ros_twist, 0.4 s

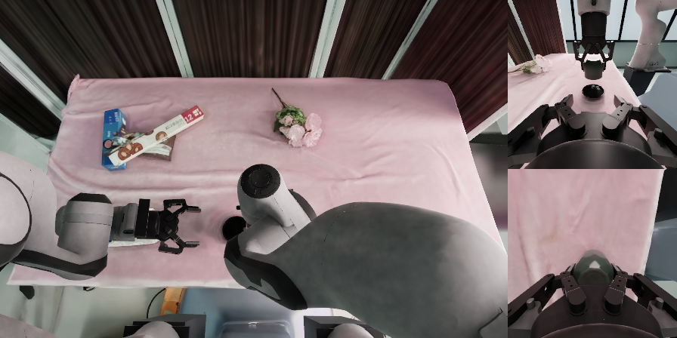R 315 -20 72, 0 0 -100, -100 -3 0, 66. L 309 153 70, 4 -94 -34, -100 -4 1, 85. Camera 136 -18 855, 41 2 -91, 1 -100 -2

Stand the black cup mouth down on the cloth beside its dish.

right_twist: {linear: {x: 0.004, y: -0.075, z: -0.030}, angular: {x: 0.01, y: 0.01, z: 0.00}}
right_gripper: {position: 0.056}
left_twist: {linear: {x: 0.000, y: 0.000, z: 0.000}, angular: {x: 0.00, y: 0.00, z: 0.00}}
left_gripper: {position: 0.085}
